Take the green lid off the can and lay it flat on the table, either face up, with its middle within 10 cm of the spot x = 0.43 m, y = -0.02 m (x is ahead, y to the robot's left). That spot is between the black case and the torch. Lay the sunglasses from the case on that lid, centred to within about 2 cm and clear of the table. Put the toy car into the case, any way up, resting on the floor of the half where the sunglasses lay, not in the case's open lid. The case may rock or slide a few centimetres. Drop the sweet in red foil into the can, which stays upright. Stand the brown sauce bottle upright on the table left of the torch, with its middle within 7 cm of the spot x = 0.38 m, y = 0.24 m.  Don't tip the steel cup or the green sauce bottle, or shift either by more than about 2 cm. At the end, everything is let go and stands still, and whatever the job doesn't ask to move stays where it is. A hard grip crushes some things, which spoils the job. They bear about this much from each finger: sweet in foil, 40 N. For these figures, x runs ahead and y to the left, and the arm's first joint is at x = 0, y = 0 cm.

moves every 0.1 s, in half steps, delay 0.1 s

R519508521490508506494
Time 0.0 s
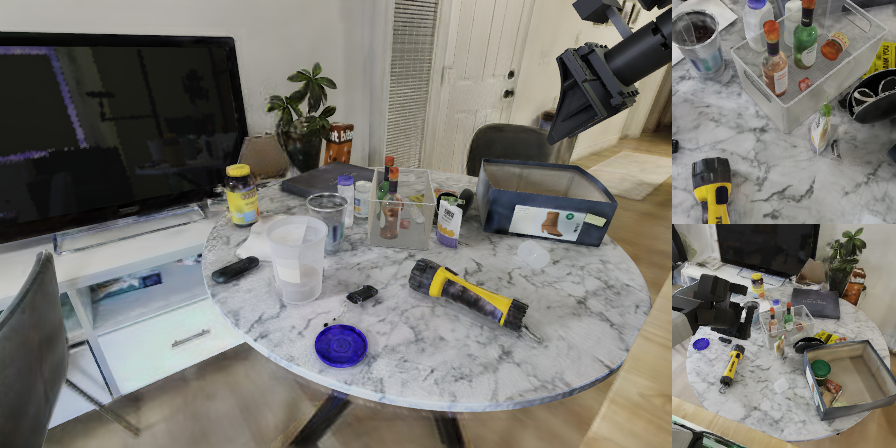C527 R586533385451568555576502565073

R536516544482514512494
R537518546480514513500
R535528549472514516496
R529538548467512519494
R519534538469508518500
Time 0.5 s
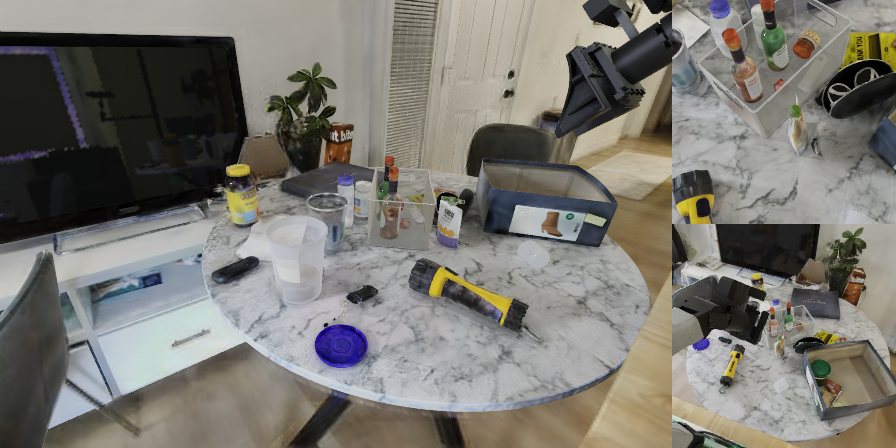C527 R594533394453568556582512556061

R530538541467512519496
R529536539463512521494
R519534530467508519500
R533540534462512519496
R535546531456512520493
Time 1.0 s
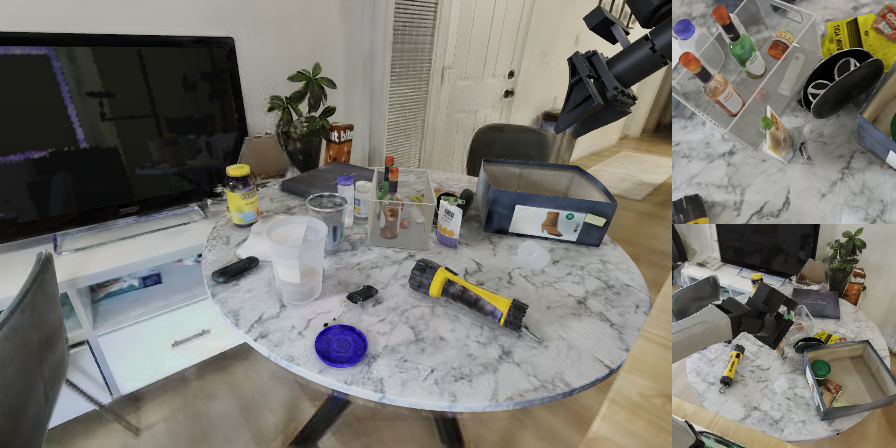C527 R601536406451570553586527544053

R526542522460510518500
R535546526458514519496
R535548522454514521493
R526542518459512521500
R534546524457516522496
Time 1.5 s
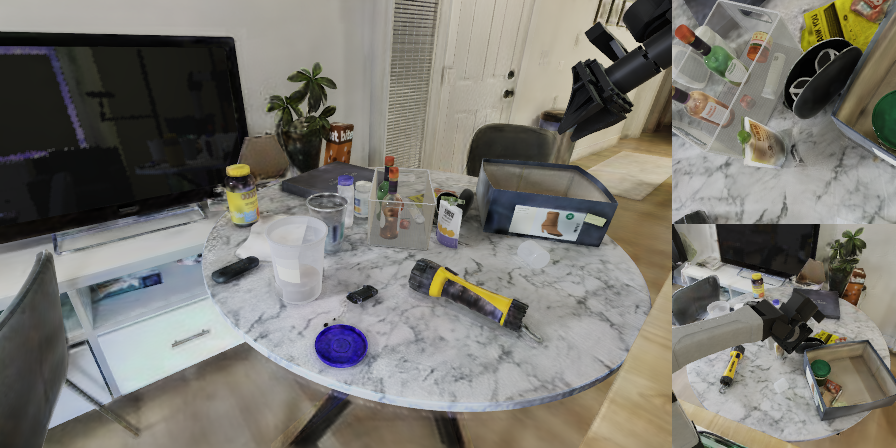C527 R610539419448571547586543528045

R536548523454516524494
R527542519457514522500
R534546524455516523496
R537548521452516525493
R528542517455514523500
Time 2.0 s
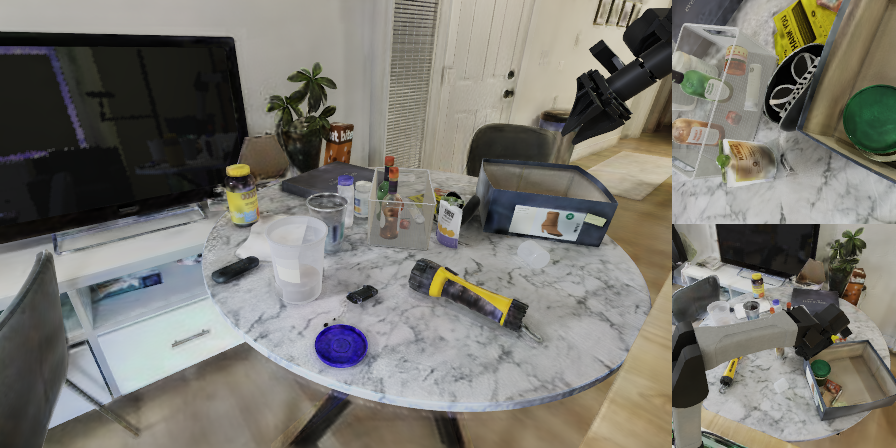C527 R618543429445572542582555512029

R533550518454516524496
R533554518450518526493
R525550516454516524500
R525564516454516524496
R521574513452516525493
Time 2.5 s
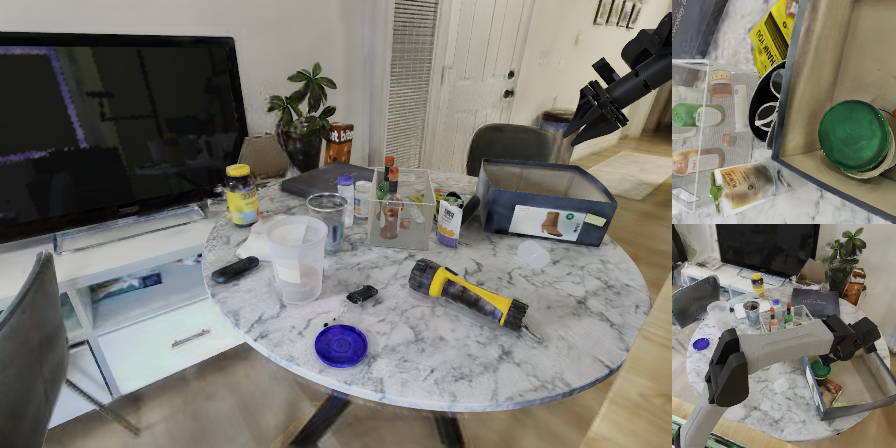C527 R627548440442572538577564495022

R516578516456516524500
R508594514459514521500
R500596504462512519500
R495592503468508516500
R492568498474506515500
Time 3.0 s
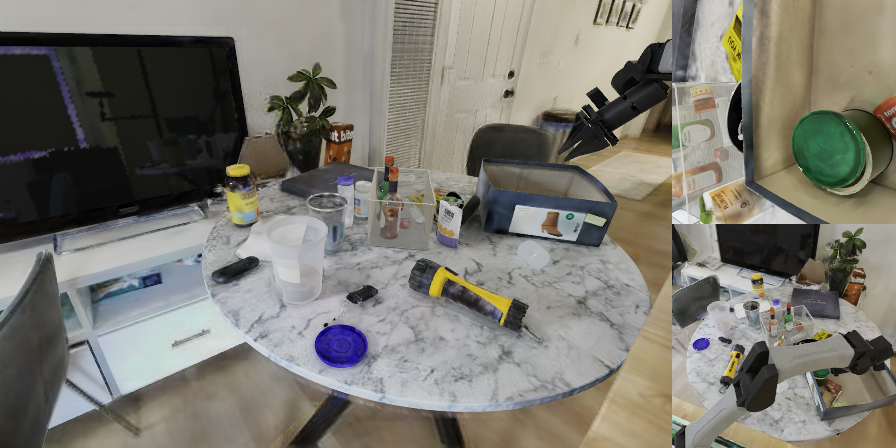C527 R630559446439572533571568481020

R492560498481504511500
R489554497484504509500
R490558499488502507500
R488564500488502507500
R490570494486502508500
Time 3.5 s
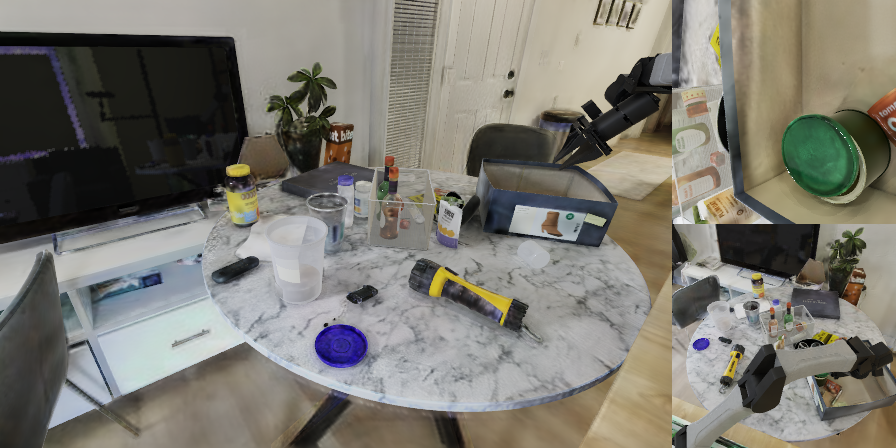C527 R629563447438572532569569478020

R489572492483502507500
R488572491483502507500
R486570492483500507500
R486570492483500507500
R487566489483500507500
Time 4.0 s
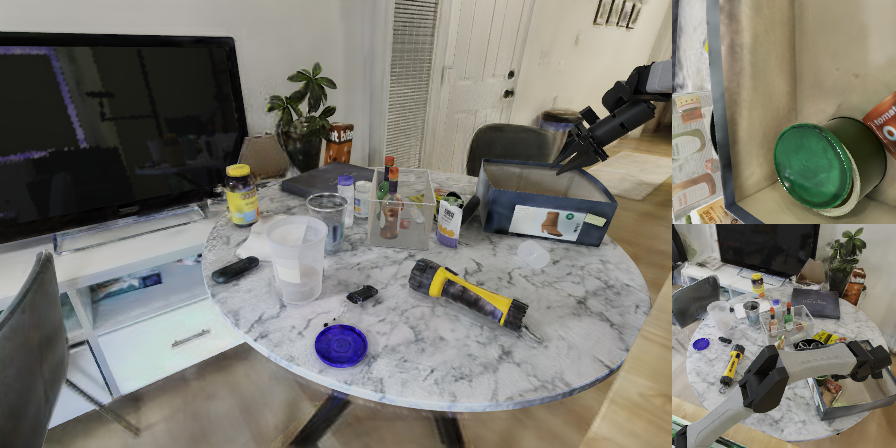C527 R629567448438572532569569477020

R486558487485500506500
R486550487485500506500
R485548485485500506500
R485546485485500506500
R485546485485498506500
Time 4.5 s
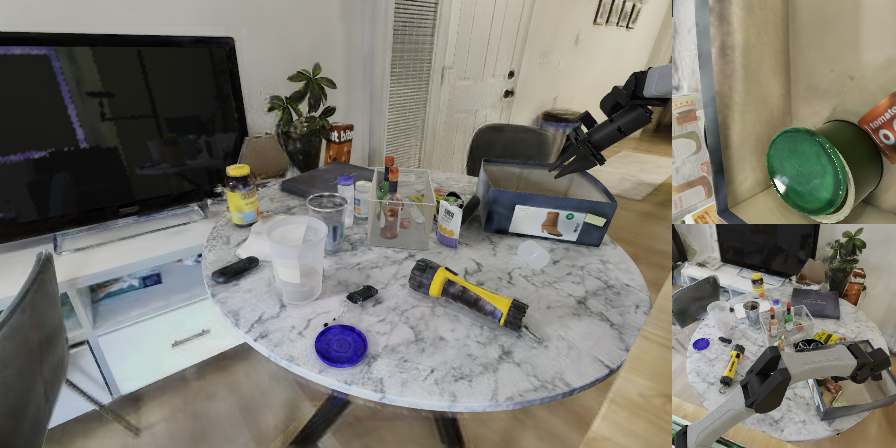C527 R629569449438572532568569476020

R487542485487498505500
R490532487489500504500
R495514491495500503500
hold
R502492503
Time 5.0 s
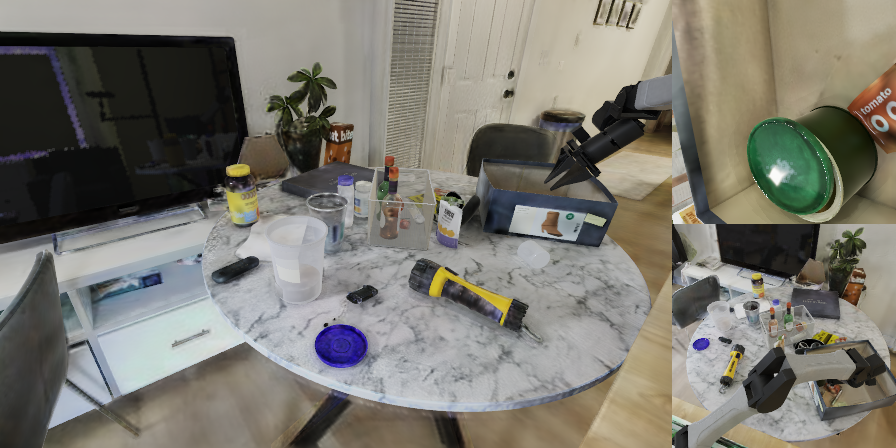C527 R627576446436572526567569471020

R502492503
R504494503
R504494503
R504494503
R503494501
R503494501
R503494501
R503494501
R503494501
R500496500
R500494500
R500494500
R502496499
R500496500
R500496500
R500494500
R501494502
R474500503501498502494
R447506507502496503494
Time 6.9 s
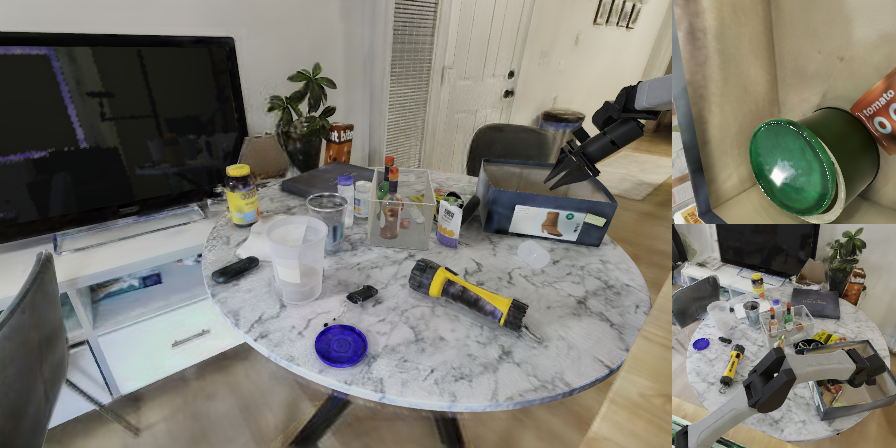C527 R627576447436572527566569472018

R423514511503494505493
R406516512503492505500
R403514515504492507494
R409516517505494509500
R422526516502496508493
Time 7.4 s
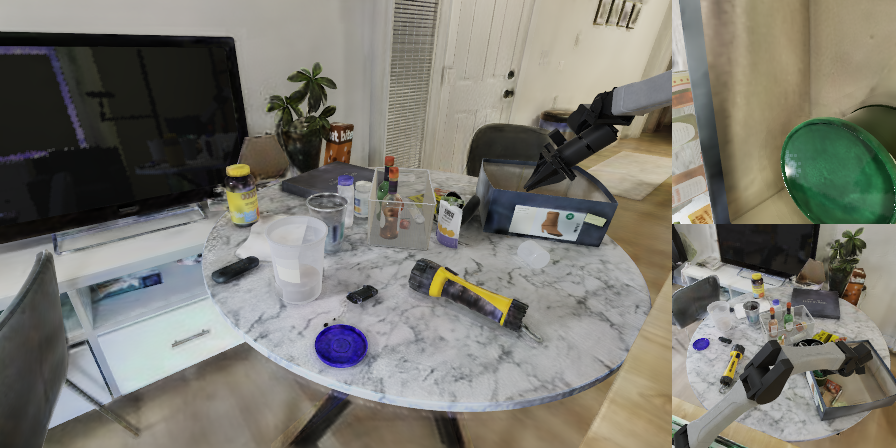C527 R613578448433570525567571477004

R434536514499498507500
R453538510497500506500
R466552505493502504500
R476564502490502503500
R480572497489502501500
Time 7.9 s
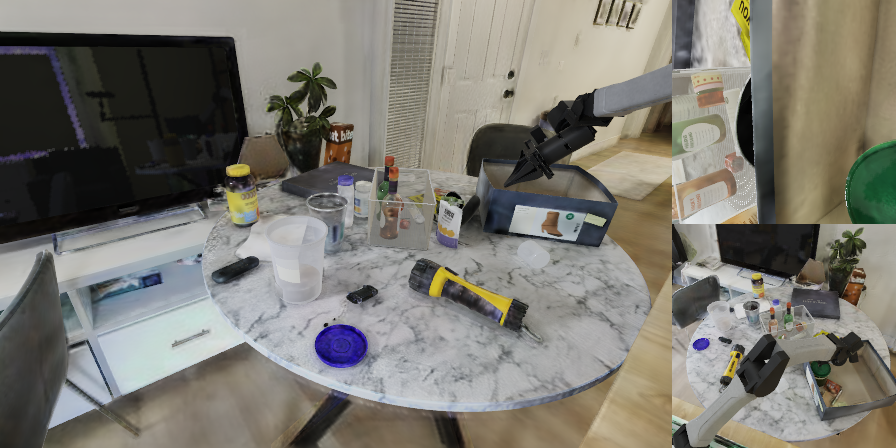C527 R602577451431567527565574483000

R481574495489502501500
R482574492488500500500
R483570494488500500500
R488562495488500500500
R490560494488502500500
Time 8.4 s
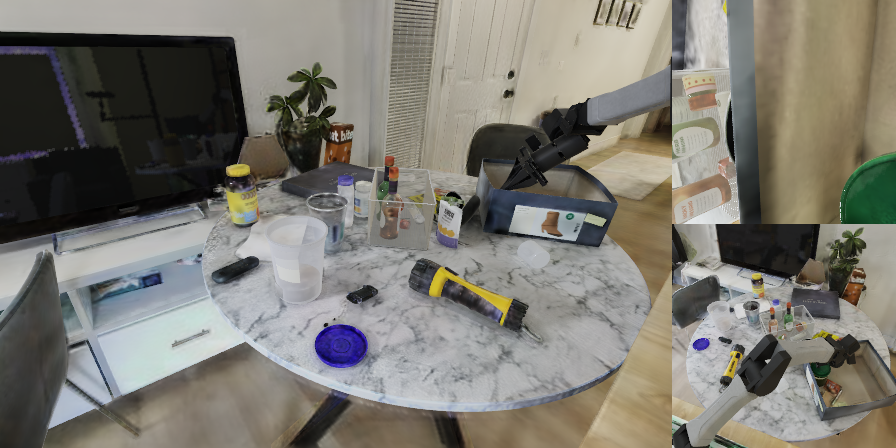C527 R600582451430567526564574482000

R490558494491502500500
R488560495491502500500
R489558492490500499500
R489552492490500499500
R491550491490500499500
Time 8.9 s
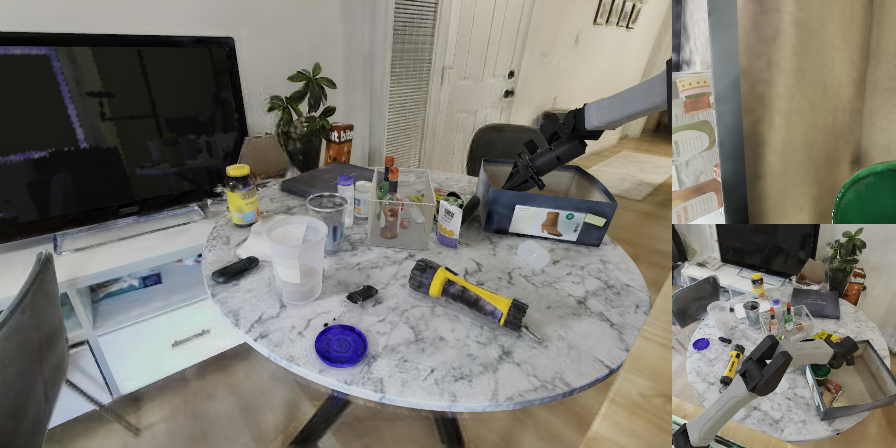C527 R600584451430566527564575482000

R492548493490500499500
R493550492490500499500
R493550492488500500500
R495542491490500499500
R497526495493500499500
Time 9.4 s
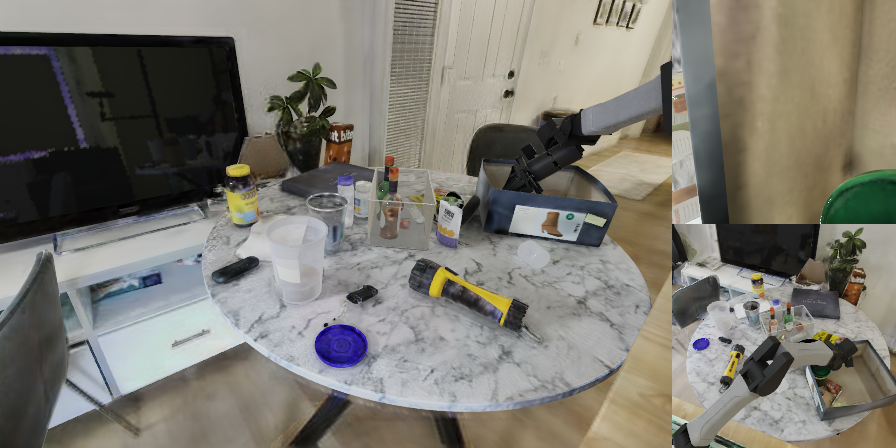C527 R599589450430567525564574480000

R497504499
R499492503
R499490503
R501492502
R502496499
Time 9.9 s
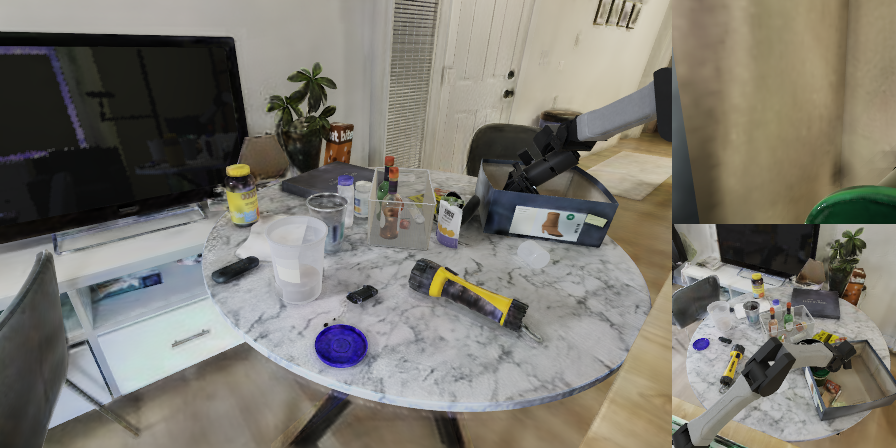C527 R598591450430567524564574479000

R503498498
R503498496
hold
hold
hold
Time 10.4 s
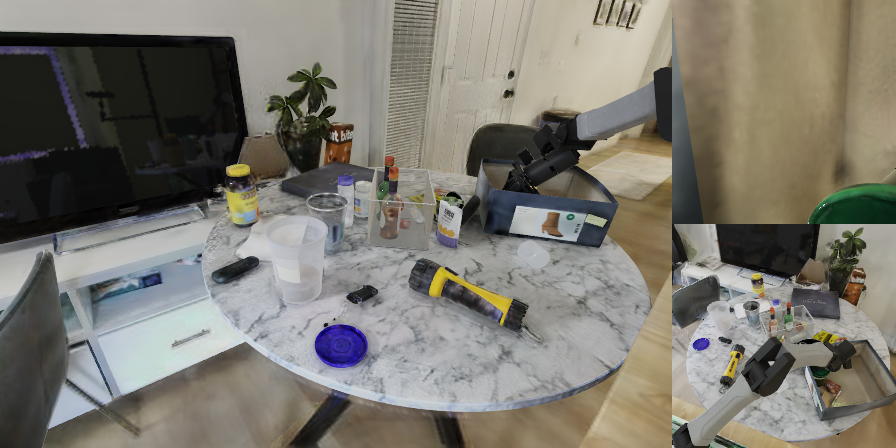C527 R598591450430568524564574479000

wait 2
R516500505502504499500
R528500509502506499500
R539500512502508499500
R547500515502510499500
R554500515502512499500
R554500515502512499500
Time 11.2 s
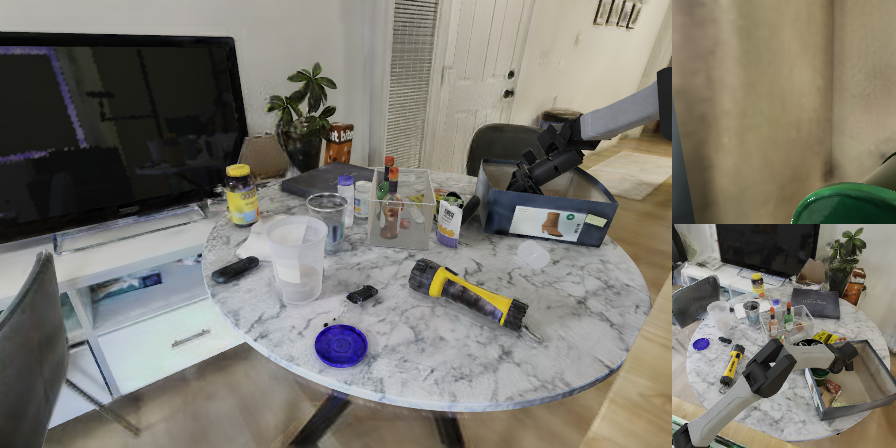C527 R603591451431568526563574476000

R540500510502508499500
R526500506
R516486516508504498500
R511472528512502498500
R521456541520504498500
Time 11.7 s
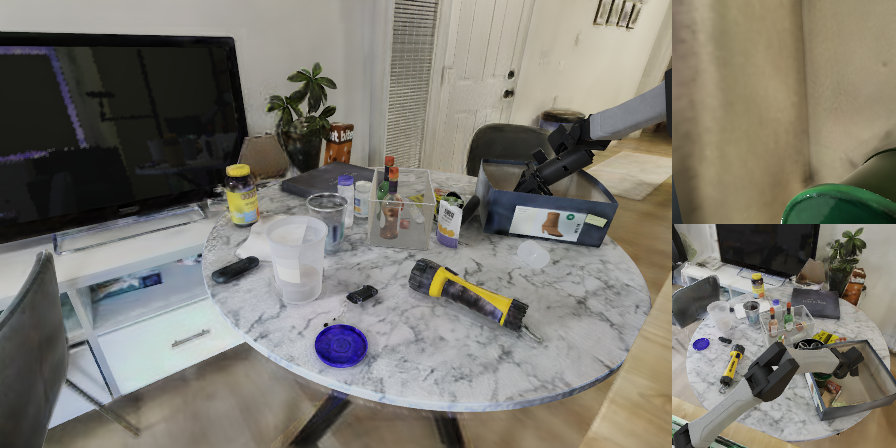C527 R607590452432567528562574474000

R530444554524506498500
R556426526518506495515
R578406500512506493515
R587418474502504492529
R582424466500500491513
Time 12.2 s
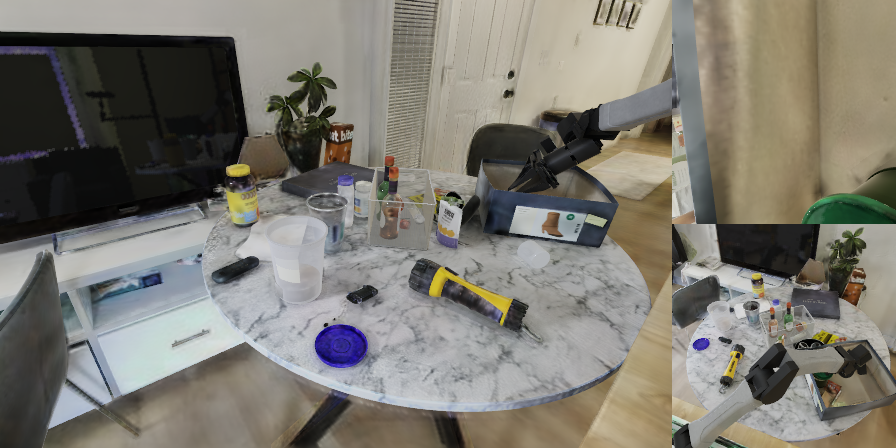C527 R615583456434567533562574475021

R566436466501498490508
R540452473502496492500
R529462474502494495515
R528462477503496494515
R529462482503496494508
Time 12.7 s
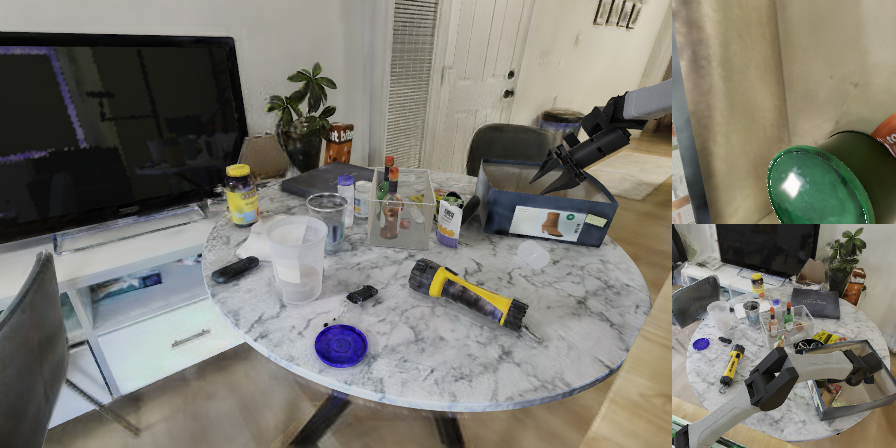C527 R623580451435570530563572471042

R532460487506498494500
R533460489506498494500
R533460493508498493500
R531458494508498493500
R529460495509498492500
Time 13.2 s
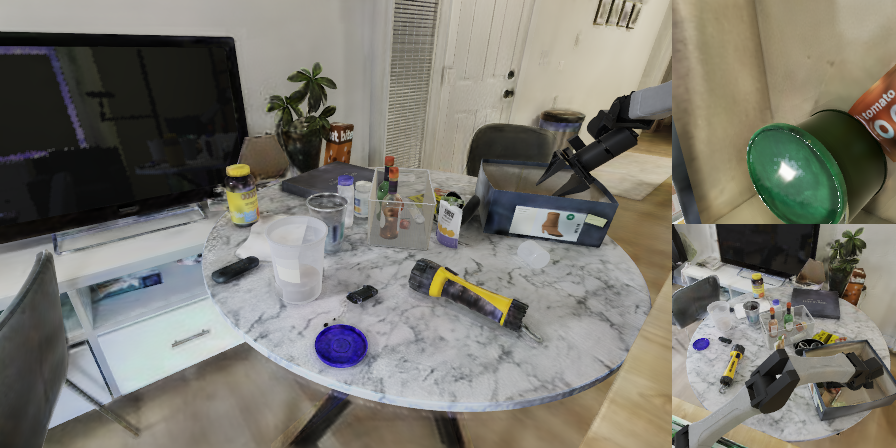C527 R626580447435572525564570468046

R526462497510498494500
R521464500510498494500
R517462502510498494500
R514462504511498496500
R513462507513498495500
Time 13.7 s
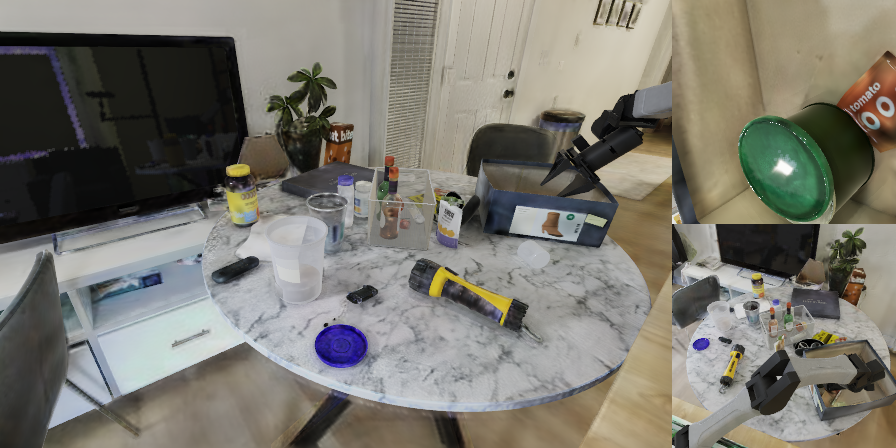C527 R628580446435572524564569467046

R514462508513498495500
R512462509513500495500
R511468508510500497500
R506480506506500499500
R502498503
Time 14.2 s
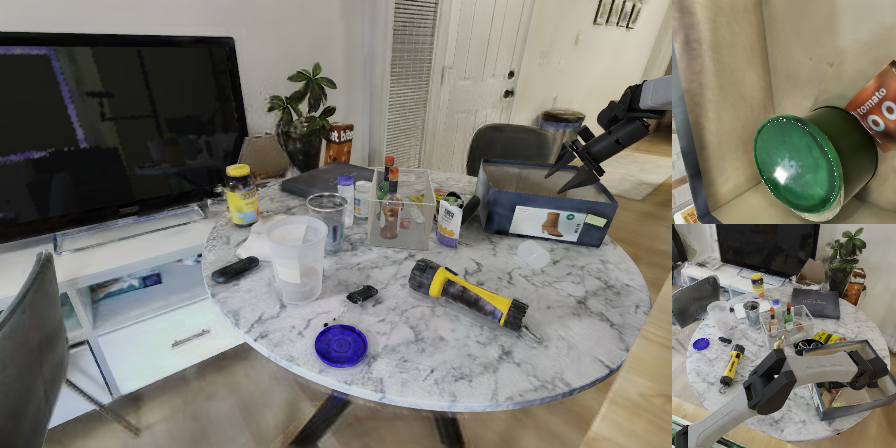C527 R630575447437572528566569471046

R499510498
R496512497
R496512497
R498512497
R498512497
R498512497
R496510497
R498510497
R498510497
R498510497
R496510497
R499510498
R499510498
R499510498
R497510499
R499508498
R499506498
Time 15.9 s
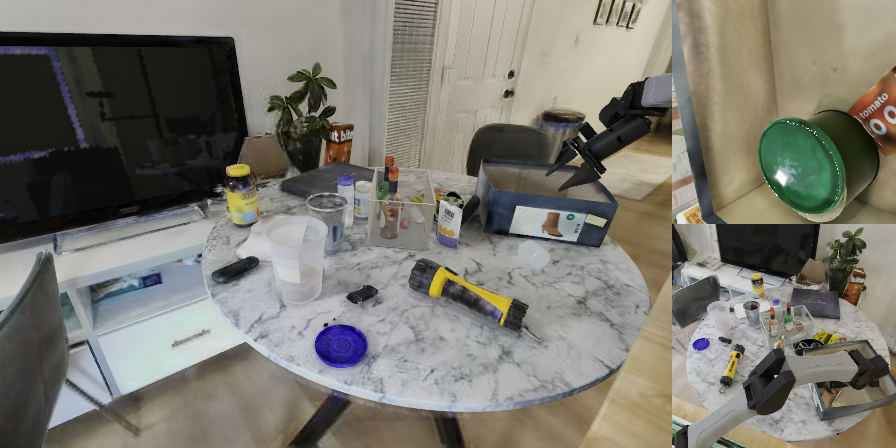C527 R630574447437572528566569472046

hold
hold
hold
R470508503500498496484
R443518504498494492484
R446518505498496492495
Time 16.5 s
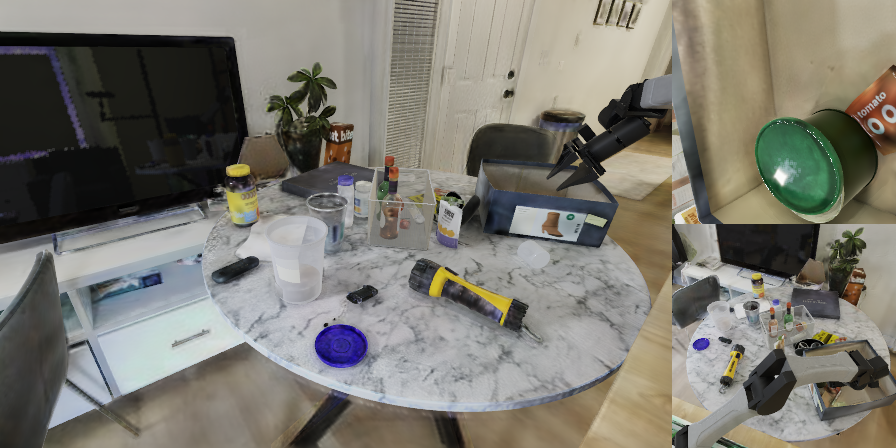C527 R629575447437572527566569471030

R430524510499494489491
R426530516500494488484
R452530520500498488495
R447530525502498487495
R449522531507500487488
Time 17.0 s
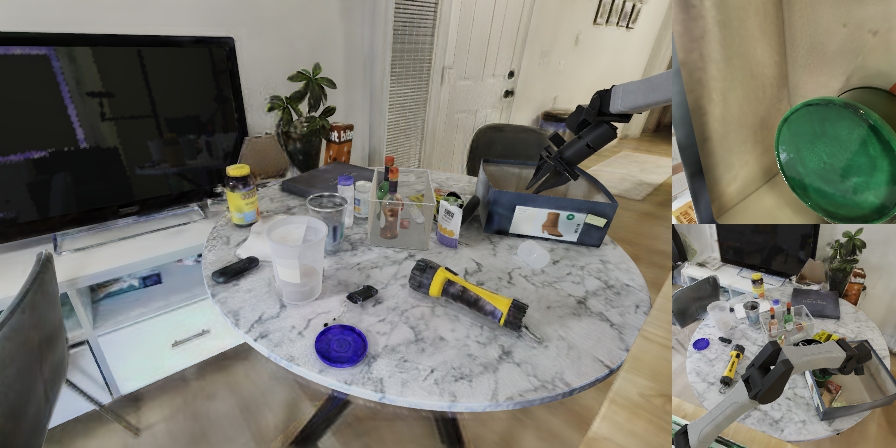C527 R615580445438576519571564471011

R456510532508500489500
R459514530509500492500
R469518531510502494500
R481522527510502494500
R485526527509504495500
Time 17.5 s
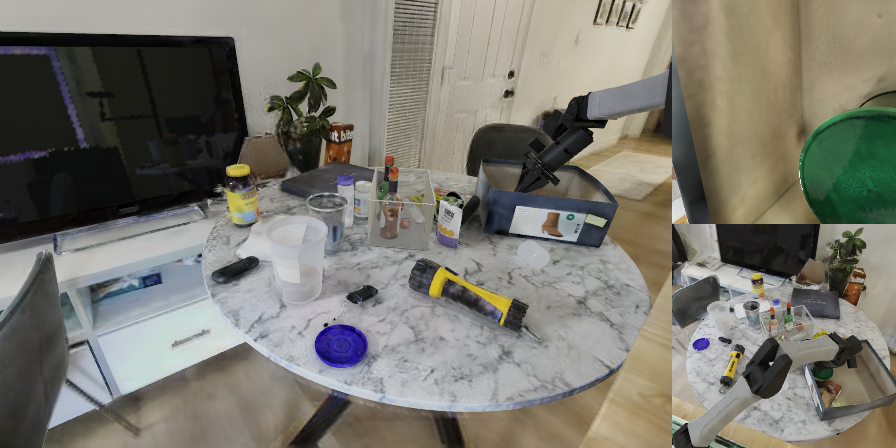C527 R607584446441579516574561472000

R486526524509502495500
R487526521510502497500
R488520520508502498500
R489520518508502498500
R489520518508502498500
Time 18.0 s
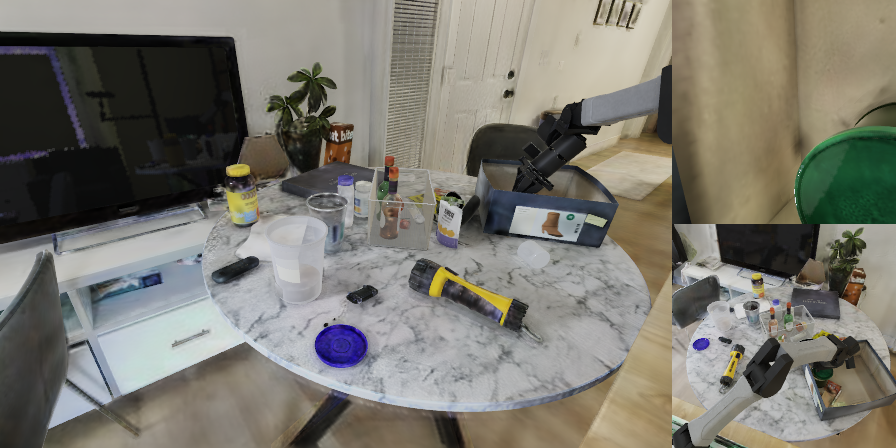C527 R605588447442580517575561472000

R489524518508502498500
R490522515508500498500
R492518514508500498500
R493514513507500496500
R494510515507502496500
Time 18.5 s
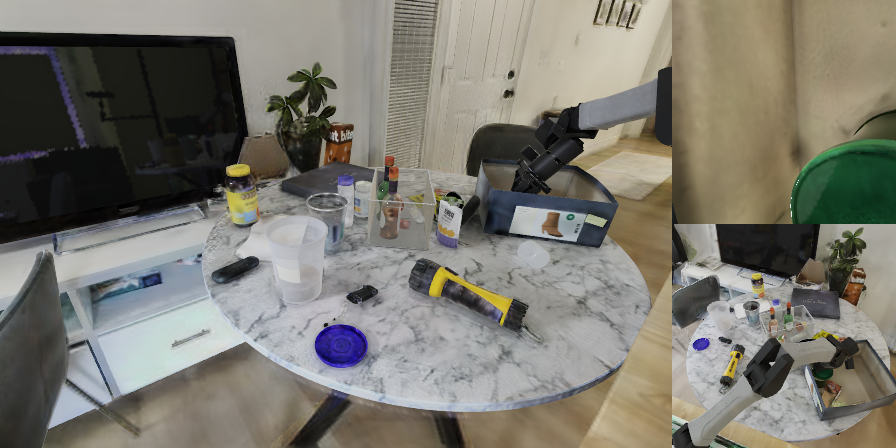C527 R605590448442579518574561472000

R494508515508502498500
R493508513506500499500
R494506510
R496502509
R498498508
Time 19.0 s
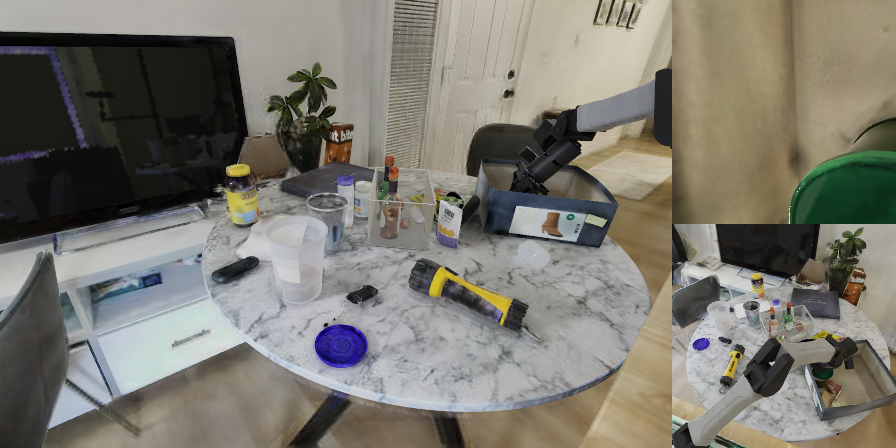C527 R604592448442580519575561473000

R499496507
R501496506
R502496503
R502494503
R502494503
R502494503
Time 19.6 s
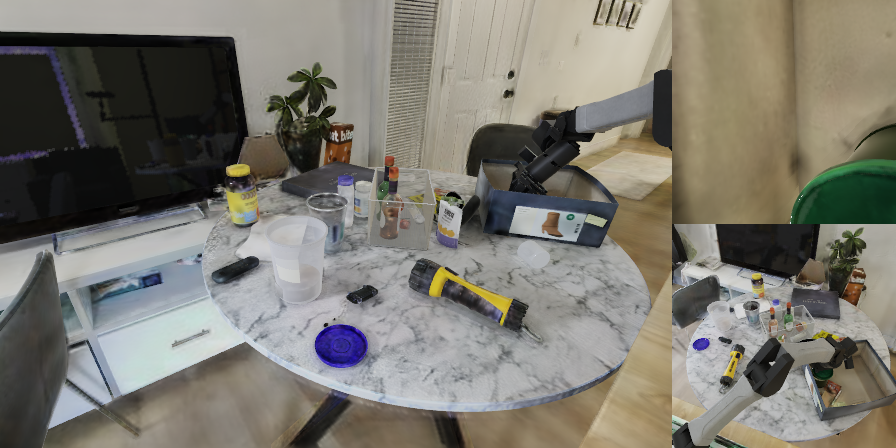C527 R604592449443579520575561474000

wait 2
R502502495
R502502495
R502502495
R502502495
R502502495
R500502496
R500502496
R500502496
R500502496
R502504495
R503504494
R512504498497504499500
R522504499497506499500
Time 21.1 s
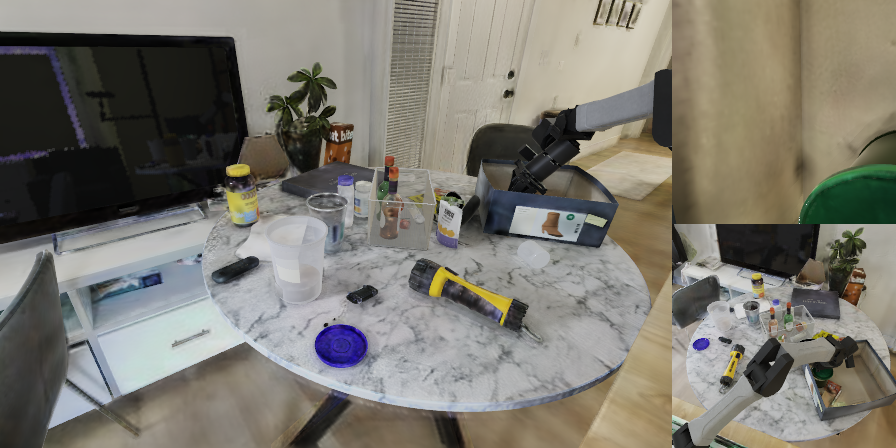C527 R604591450442579520575561474000

R531502503497508499500
R541500507499510498500
R536498507500508500500
R525498504500506500500
R512484514506504499500
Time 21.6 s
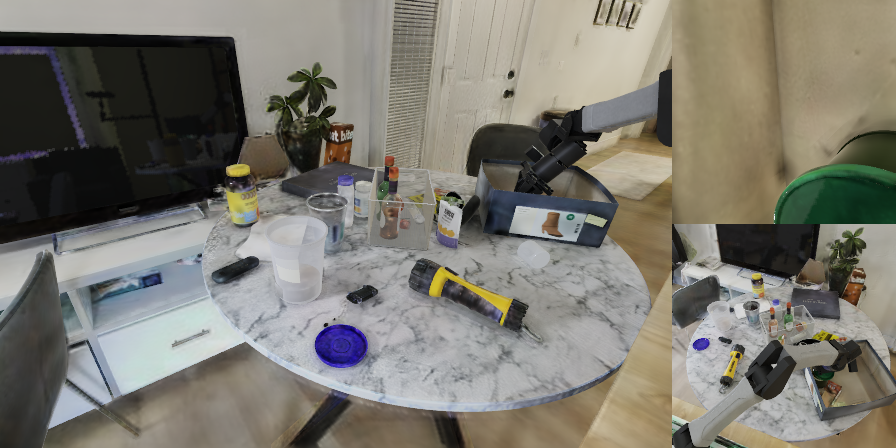C527 R608592450443579522574561471000

R503470526512502500500
R513454539518504499500
R523440554522506499500
R548408537524506502515
R571384513522506506515
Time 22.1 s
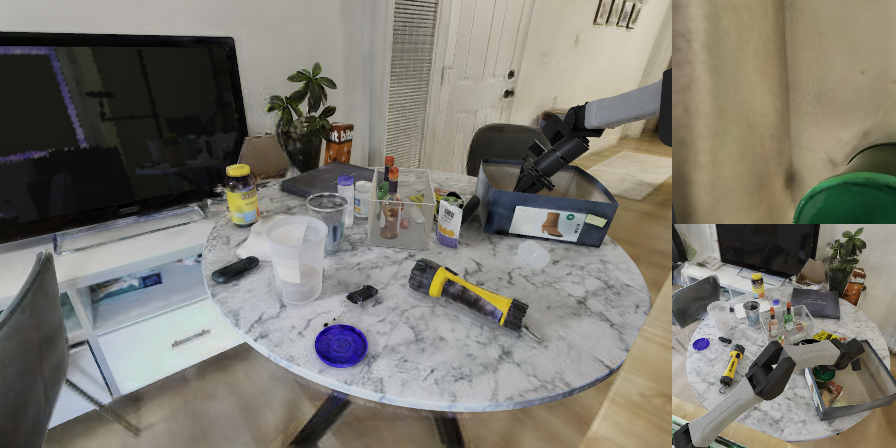C527 R609588454443578526574562474004

R583406484512504509522
R577410473509500511514
R556422473507496512508
R524436477506494510500
R511446475503492510514
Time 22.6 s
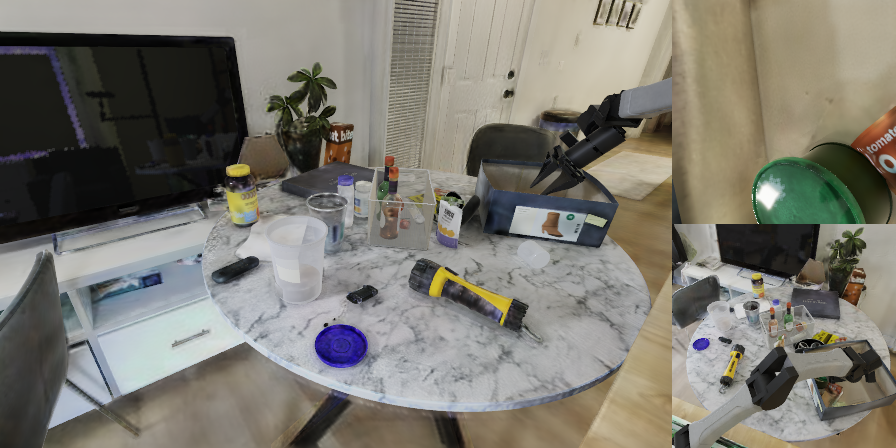C527 R627582452443576530570565469030

R505446476505492509515
R511446478505494509508
R513448482505496509500
R519446485507498508500
R518444488508498507500
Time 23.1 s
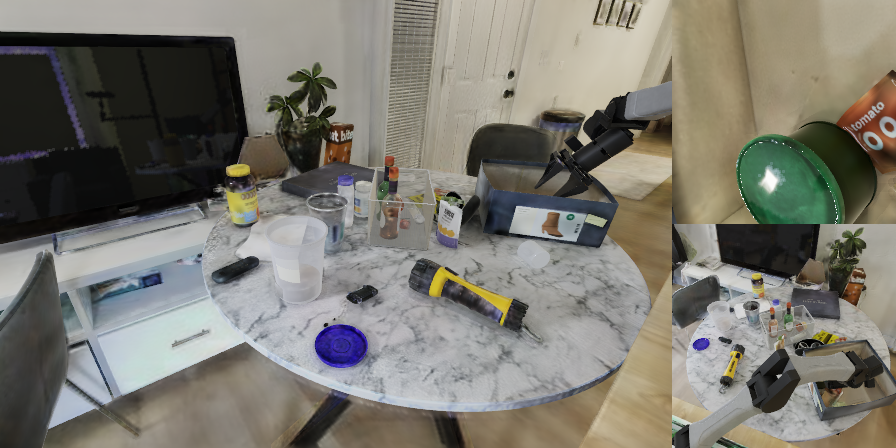C527 R628583449440576526569566468046

R516444488508496507500
R513442490508496507500
R508440493510496506500
R504440500512496505500
R501442502512498505500
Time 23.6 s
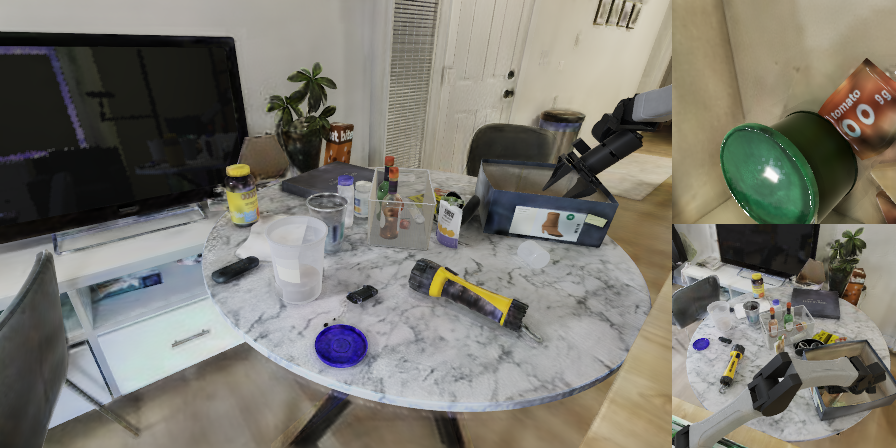C527 R631583446439575524567566466046

R500440504512498505500
R500442504514498504500
R501442506514498504500
R501446506513498502500
R502458503510498501500
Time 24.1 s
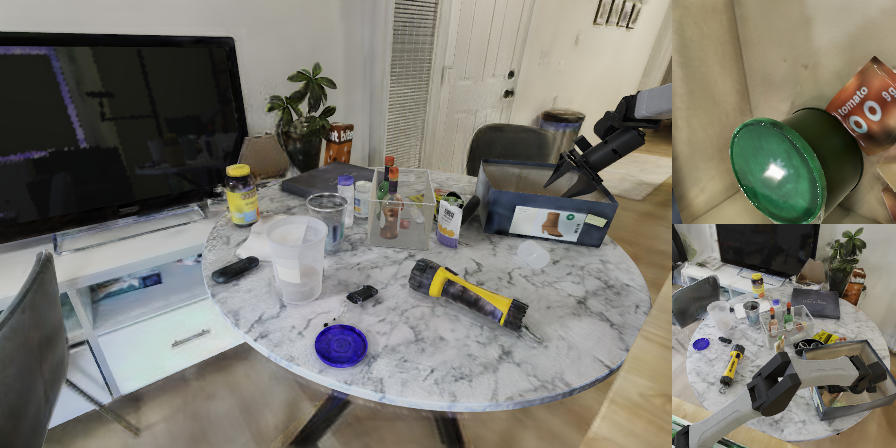C527 R631580446437574526567568468046

R501478502
hold
R499508498
R500508500
R501508502
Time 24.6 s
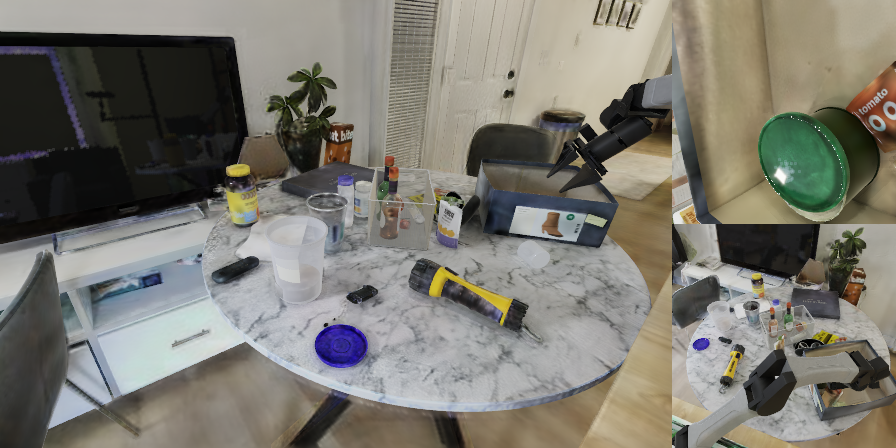C527 R631575447437572528566569472046

R501508502
R501508502
R501508502
R501508502
R502508503
R501508502
R501508502
R500510500
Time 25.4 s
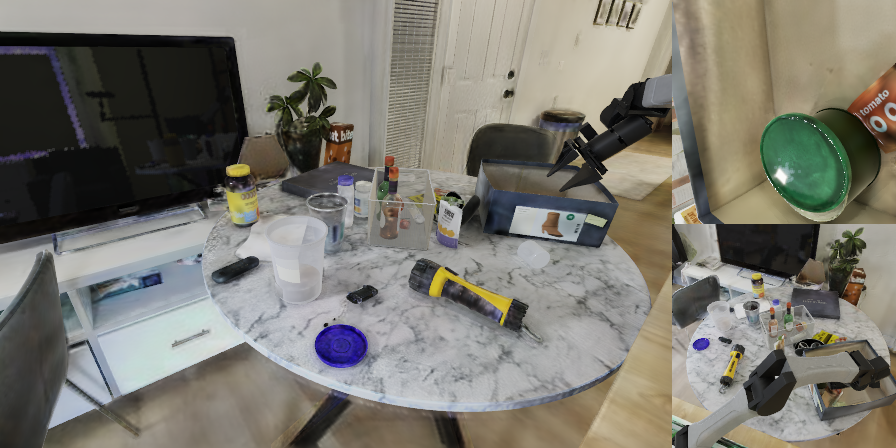C527 R631574447437572528566569472046

R500510500
R500510500
R500510500
R500510500
R500510500
R500508500
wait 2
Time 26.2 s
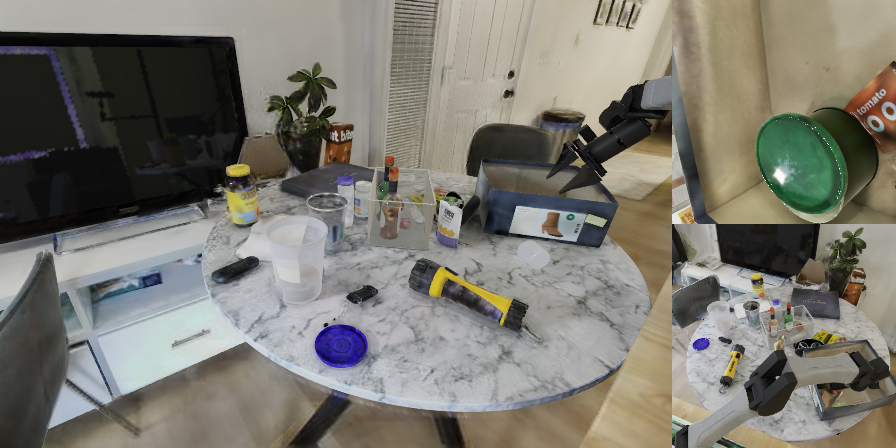C527 R631576447437572528566569471046

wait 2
R510518513513492499500
R519536526527482499500
R528556537538476499500
R531564547547472501500
R518560540539478501500
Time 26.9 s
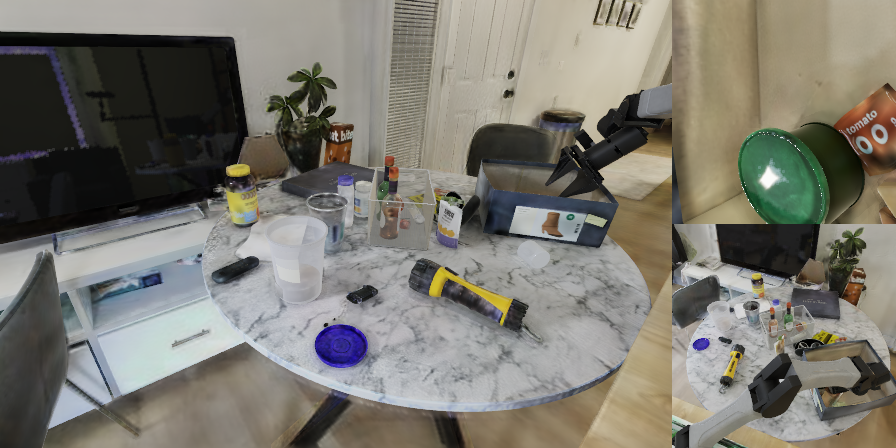C527 R633582449435571528569570481046

R503550535531484503500
R491530528524490502500
R481518527518494504500
R473516522512496505500
R465518515507496505500
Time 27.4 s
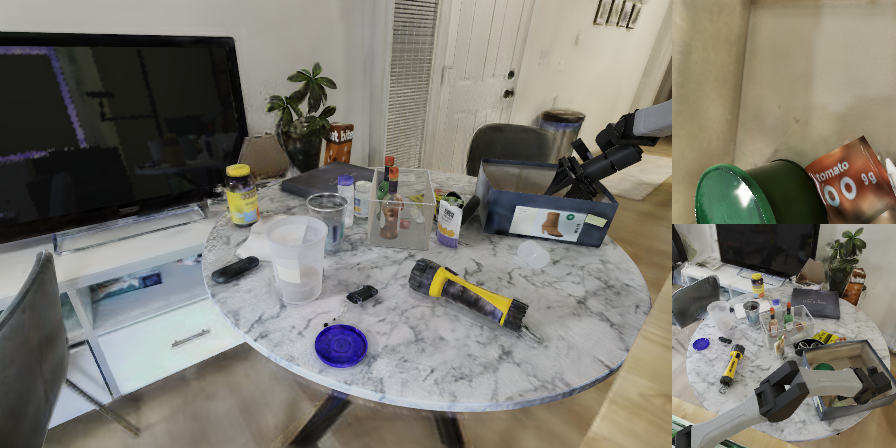C527 R636591454435568534570571495046

R465516508503496505500
R465512508501496506500
R469510506501498506500
R471508509501500506500
R470502512
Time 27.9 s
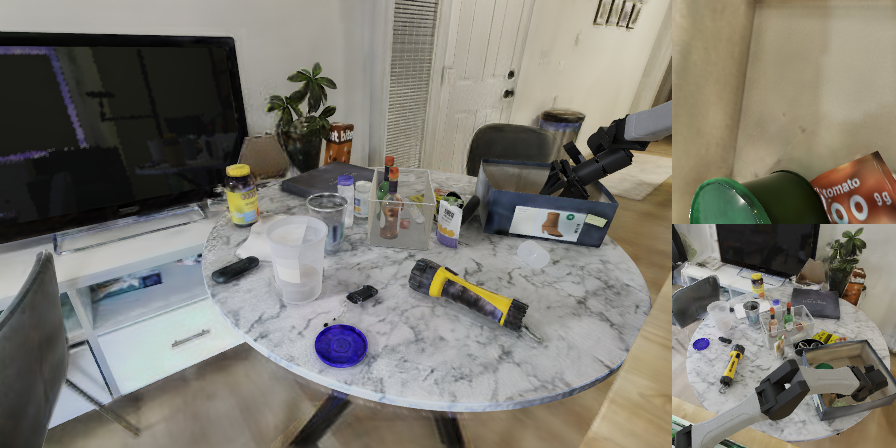C527 R632594455434567534571571497046

R468502513
R472502511
R479504507
R483502507
R488498507
